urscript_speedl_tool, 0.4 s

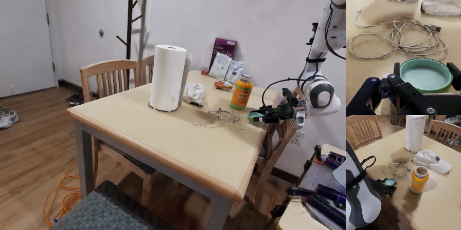R 452 375 883, -90 39 20, 20 -4 98, 68. Camera 408, 6 43 90, 99 -14 0

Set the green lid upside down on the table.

speedl(in_tool([-0.014, 0.000, 0.007, 0.01, 0.00, -0.01]), a=5)
rq_move(175)
